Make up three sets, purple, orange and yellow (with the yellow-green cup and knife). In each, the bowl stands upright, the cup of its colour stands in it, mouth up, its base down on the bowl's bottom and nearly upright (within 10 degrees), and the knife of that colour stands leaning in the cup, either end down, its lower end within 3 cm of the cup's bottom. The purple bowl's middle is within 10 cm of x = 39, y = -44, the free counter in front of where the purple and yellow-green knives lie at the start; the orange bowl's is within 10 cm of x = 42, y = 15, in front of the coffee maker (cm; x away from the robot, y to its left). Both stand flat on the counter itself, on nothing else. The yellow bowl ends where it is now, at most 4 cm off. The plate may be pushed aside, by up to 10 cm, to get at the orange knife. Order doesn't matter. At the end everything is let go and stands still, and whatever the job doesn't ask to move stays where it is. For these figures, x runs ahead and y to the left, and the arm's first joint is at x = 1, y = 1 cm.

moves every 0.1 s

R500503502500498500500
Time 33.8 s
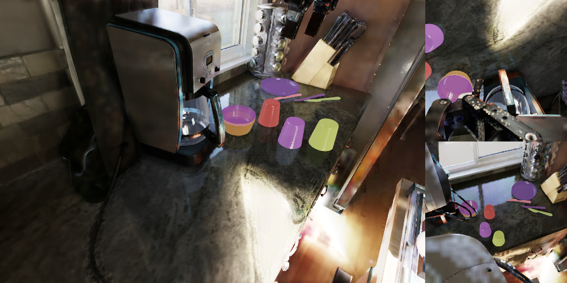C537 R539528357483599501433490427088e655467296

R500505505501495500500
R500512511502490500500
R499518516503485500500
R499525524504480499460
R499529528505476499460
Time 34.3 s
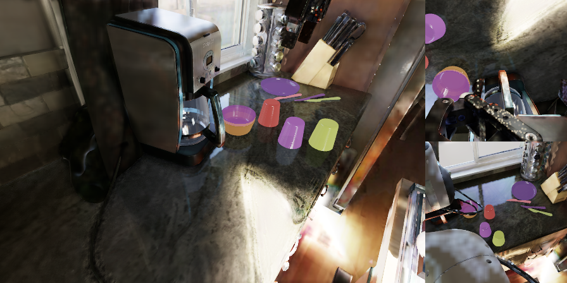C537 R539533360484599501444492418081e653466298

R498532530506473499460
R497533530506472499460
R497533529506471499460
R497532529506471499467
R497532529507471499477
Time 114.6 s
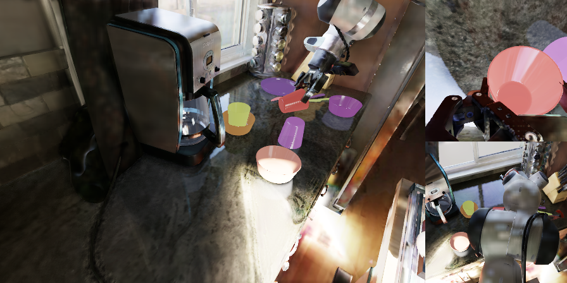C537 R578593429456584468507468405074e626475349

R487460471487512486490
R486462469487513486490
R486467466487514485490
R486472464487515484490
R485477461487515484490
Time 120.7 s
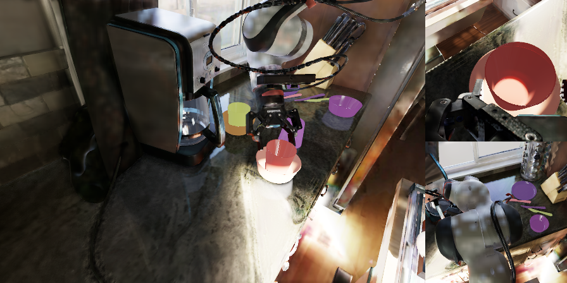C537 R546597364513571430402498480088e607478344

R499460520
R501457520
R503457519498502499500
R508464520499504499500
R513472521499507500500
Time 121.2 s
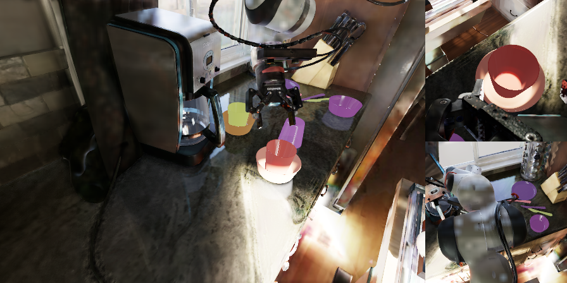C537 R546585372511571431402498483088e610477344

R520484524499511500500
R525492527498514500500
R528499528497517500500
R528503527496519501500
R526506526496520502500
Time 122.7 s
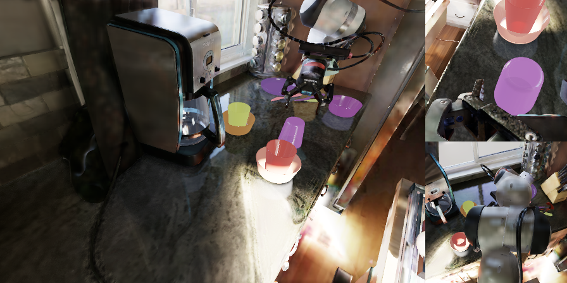C537 R572591402469565431409499541088e621479354

R500503513496508502500
R499502512496507502500
R498501511496506502500
R499500511496506502500
R500500512496506503500
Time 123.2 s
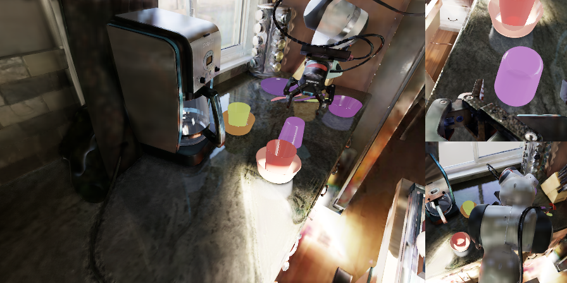C537 R574592405464564432412500547088e622480356

R500500512495507503500
R500500510495506503500
R498499508496504502500
R497497505496503502500
R495496503497502502500
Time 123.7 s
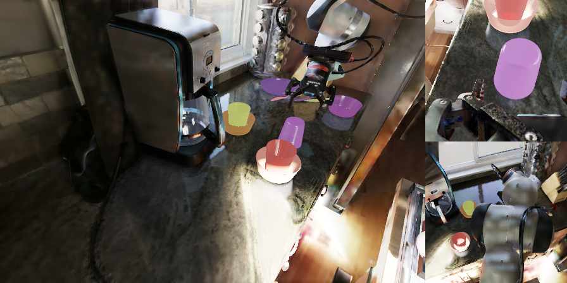C537 R575593407461563433414501551088e622481358

R495495503497502503500
R495495502497501503500
R497497502497501502500
R498499502
hold
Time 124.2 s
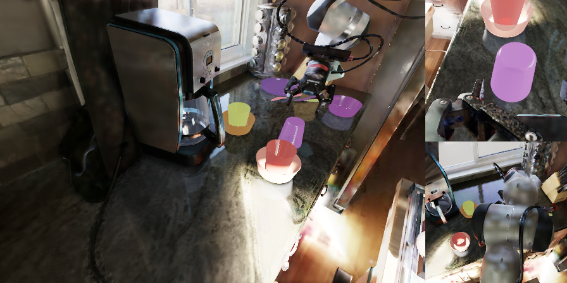C537 R574592408459560432415500552088e622482359

hold
hold
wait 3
R499503497
R497506494
R494513489
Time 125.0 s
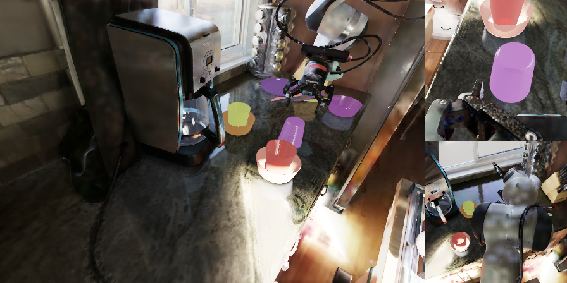C537 R573593408459559431414500552088e621483359

R491520484
R488528477
R485534473
R485533472
R486529473503500501500
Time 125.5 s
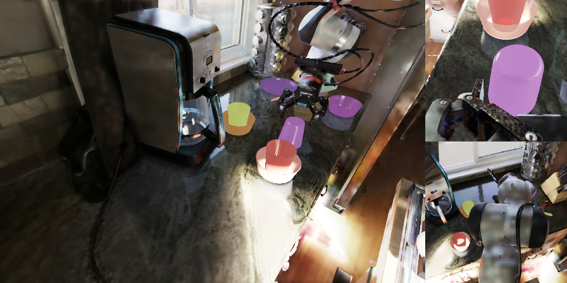C537 R568601400459558430414502552088e619484359

R490522479503500501500
R494516484504500501500
R498511490504500501500
R500507494504500501500
R501505496503500501500
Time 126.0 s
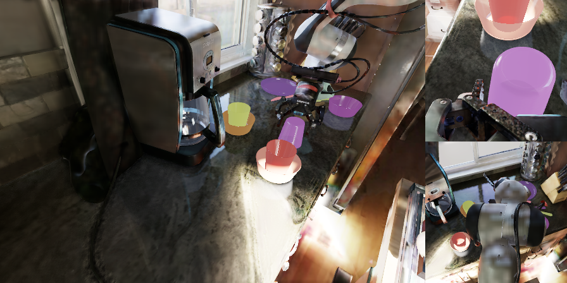C537 R566605396460558430414503551088e617484359

R500504497503500501500
R500504497503500501500
R500504497503500501500
R500503496503500501460
R501500497502500501460
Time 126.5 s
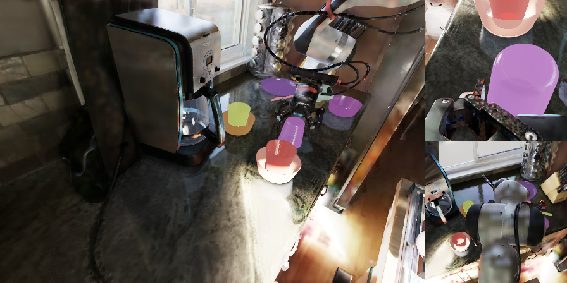C537 R566607396460560430414502551081e617484359

R501498498501501501460
R501496499501501501460
R501496500501501501460
R501497500500500501460
R501498500500500500460
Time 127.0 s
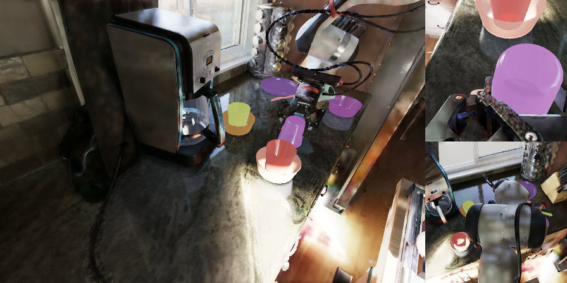C537 R566606395459560432414500552068e618482357

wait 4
R500499501
R501496502500500499490
R502492505502500495490
R504487508504501492490
R508484513508502486490
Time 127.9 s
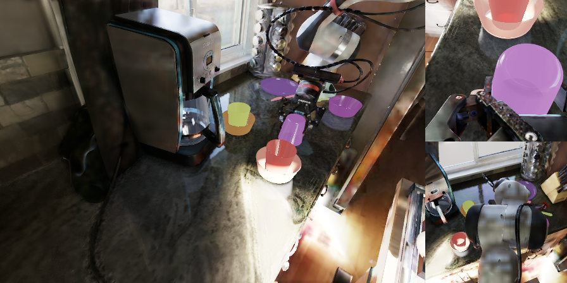C537 R566604397459562433415501553068e619481356

R510482515510502482490
R512483517513502478490
R513486517514503476490
R514490517515504476490
R515494517515504476490
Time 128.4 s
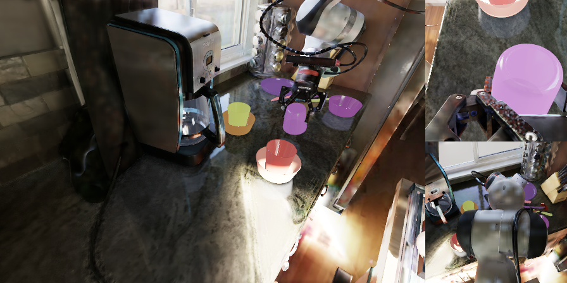C537 R570599404475580446418512556068e620476348

R516497518516505476490
R516499519516505476490
R516500520516506477490
R516500520517506477490
R516501521517506478490
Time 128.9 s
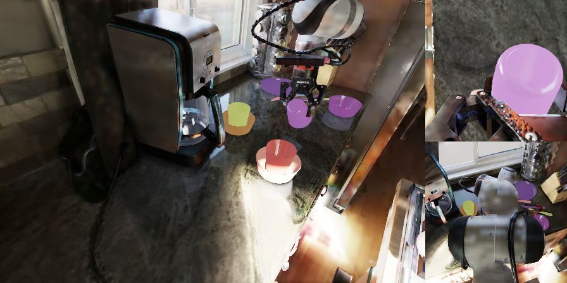C537 R574599412496594466427521565068e620473342

R516501521518506478490
R515501521518506479490
R515501521519506479490
R515501522519506480490
R515501523519506480490
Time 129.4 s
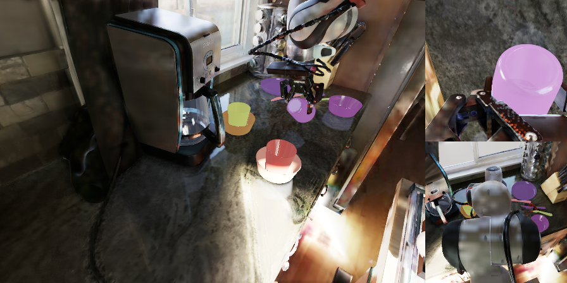C537 R579599420519597487437522574068e618472339

R515501523520506481490
R514503524520506481490
R514505525521506481490
R513508526521506481490
R512512528522505481490
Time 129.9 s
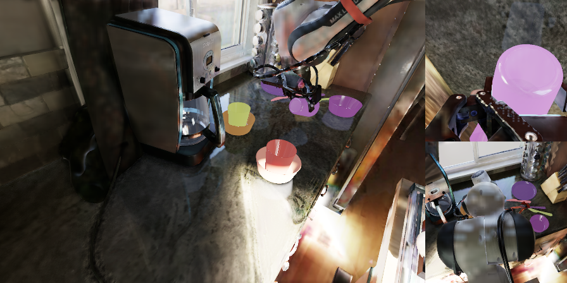C537 R585599426541591509447516584068e615473339

R512515529522505482490
R510517528520504484490
R508516527518503486490
R506513525515503488490
R504510524513502490490
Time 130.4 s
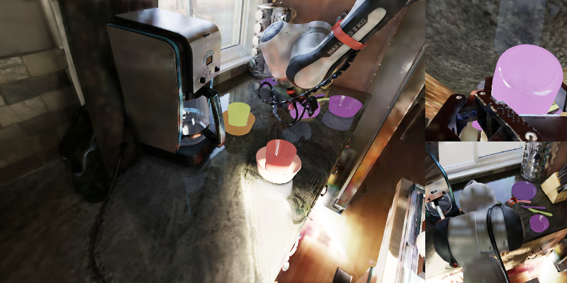C537 R589605431555580524454506588068e608477341

R502508522510501492490
R501507521509501493490
R500505520508500493490
R499505519507500494490
R499506517506499495490
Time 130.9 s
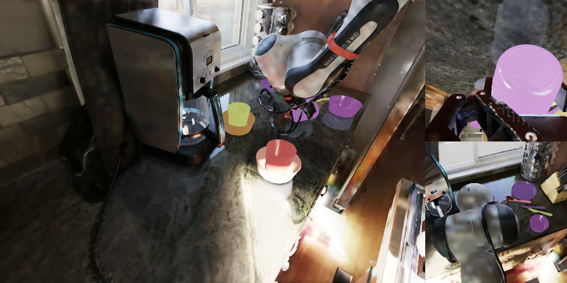C537 R590608433559575528455502589068e605479343

R498504516505499495490
R498501515504499496490
R498500515504499496490
R498500514503499497490
R498500514503499497490
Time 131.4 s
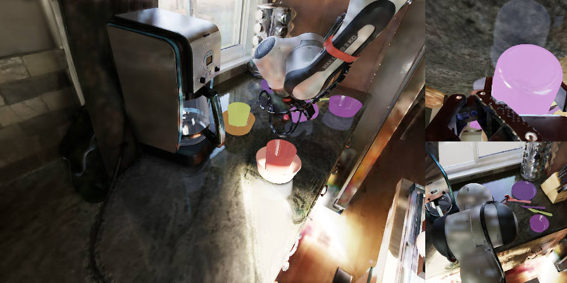C537 R590609434560575529455501590068e603480344

R498500513503499497490
R498500512503499497520
R498500508502500498520
R499500504501500498520
R500499501501500499513
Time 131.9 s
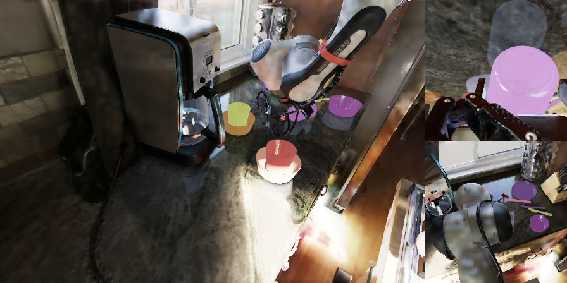C537 R589610438561572531455500589086e601482345

R502498499
R503497498
R503497497
R502498497
R502498497
R501498497
R501498497
R500498497
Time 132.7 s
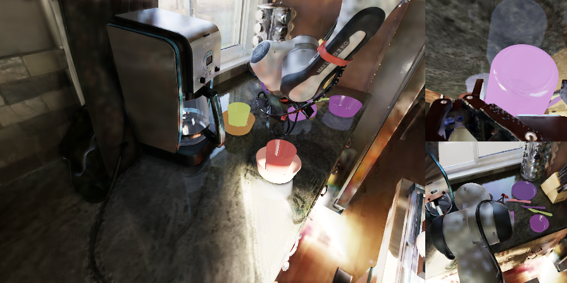C537 R589610438562572532455500589088e600482345

R500498497
R500498497
R500499498
R501500498
R501500498
hold
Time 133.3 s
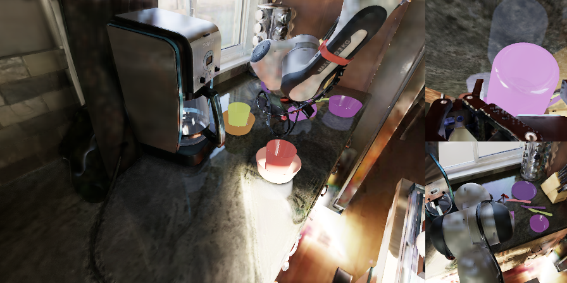C537 R589609438562572532455500589088e601482344

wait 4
R499501500499500502500
R499501501498500504500
R500501501495500508500
R500502500493500513500
R500503500490500518500
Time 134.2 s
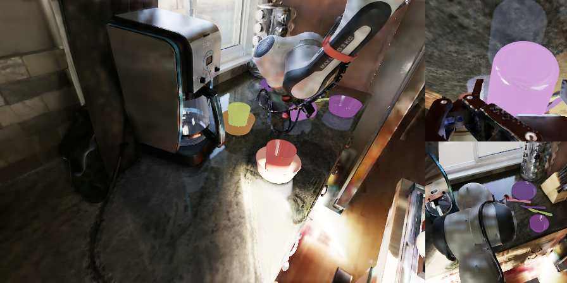C537 R589609438558576529455499589088e604480344

R500502500488499522500
R500501499487499524500
R500500499487499526500
R499500498487499526500
R498500498487498526500
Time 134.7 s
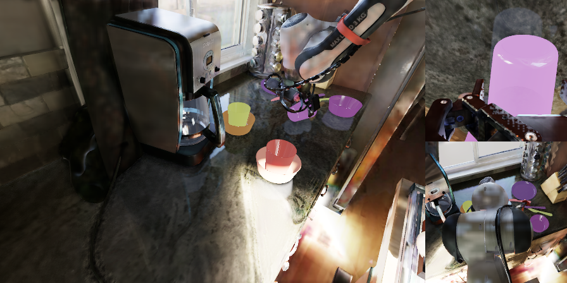C537 R590609437534593516456501590088e613476344

R498500499488498525500
R498500500489498525500
R498500502489498525500
R498500503489499525500
R498500504490499525500
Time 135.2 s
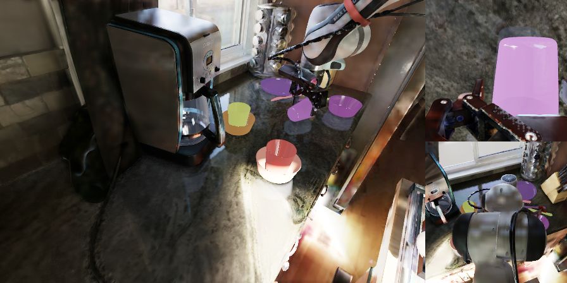C537 R590609436504600500455502589088e621474345

R499499505490499525500
R499499505490499525500
R498498505489499525500
R497497507489499525500
R496499510489499525500
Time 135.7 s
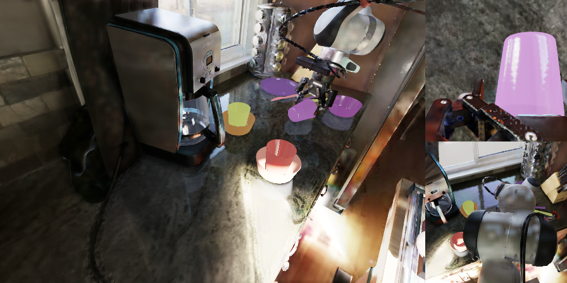C537 R591607434474596486454501589088e626475348

R496501512489499524500
R496504514489499523500
R496506515491500521500
R495507516492500519500
R495507515495500513500
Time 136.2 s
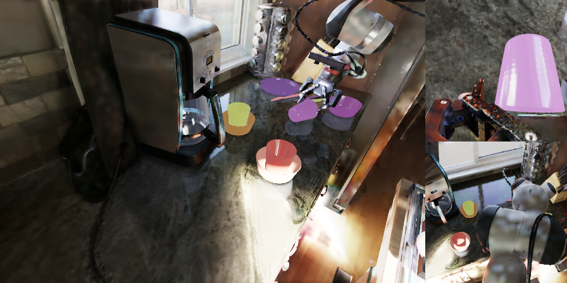C537 R591606433453584474453502588088e630478354

R495507515497500508500
R494506514499501505500
R494505513500501504500
R495504513500501504500
R498504513500501504500
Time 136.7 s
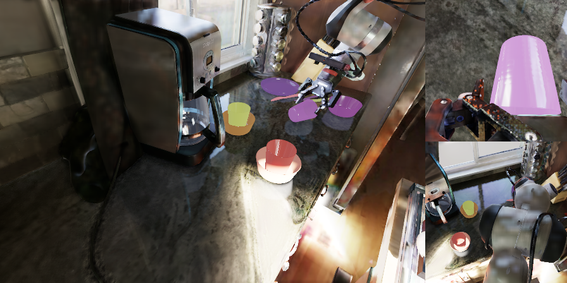C537 R590606435450582472453501588088e630479357

R499505511500501503460
R501505508500501502460
R500504504500500501460
R499501501500500500460
R499501499500500499460
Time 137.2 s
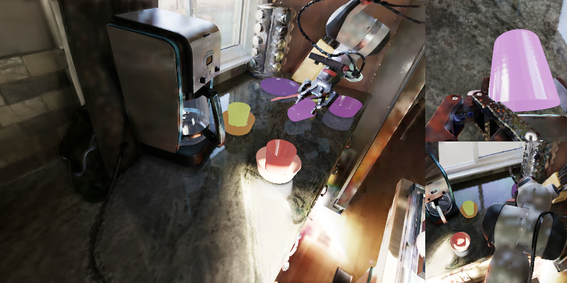C537 R590607437447581473454500589074e630481360

R499501499500500499460
R500501498500500499460
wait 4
R501498499
R501496499500500498490
R501491499501501495490
R501485499502501492490
R502479499504501488490
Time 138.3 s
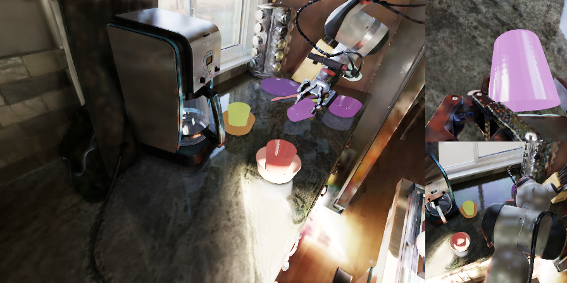C537 R589607437450582473453501588074e630481359

R503473500505502486490
R504470499505502485490
R506471497505503486490
R507478495504503489490
R508486494503502493490
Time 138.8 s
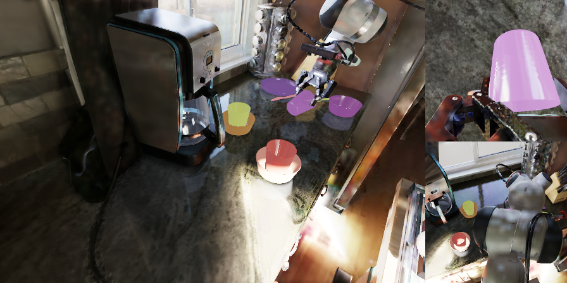C537 R588599438462589476454504589074e628477353

R509492495502502496490
R510495496502502497490
R509495497502502497490
R507495497502502498490
R505494497
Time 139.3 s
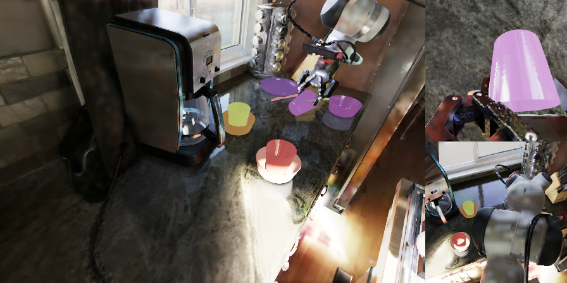C537 R590599438463590478455504589074e628476351

R503494497
R501496498
R500498499
hold
R500502501
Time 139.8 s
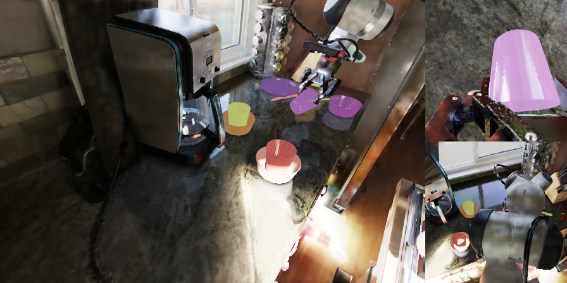C537 R590597437464591479456503590074e628475349

R500502501
R500502502
R500502502
R500502502
R500502502
R500502502
R500502502
R503500502501500497490
R506498502501500495490
R513493502503501490490
R519488502505502487490
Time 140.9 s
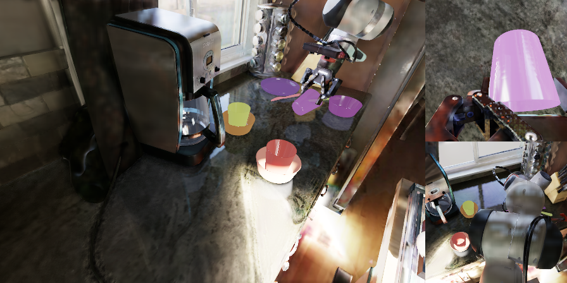C537 R593598438470593481456505590074e628474348

R526481501507502482490
R531477499508503479490
R535476497509504478490
R536477496510504477490
R537480497511504477490
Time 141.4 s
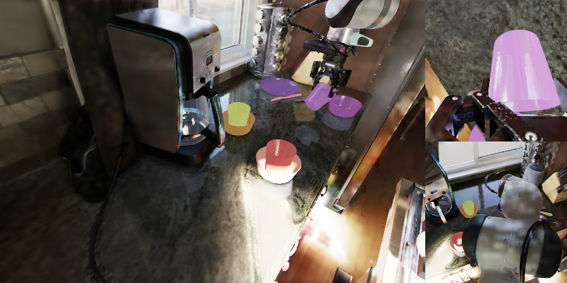C537 R606592441499600492461507592074e629471342

R537482497511504477490
R537484499511504477490
R537484501511504478490
R537485504512503478490
R537485505512503478490
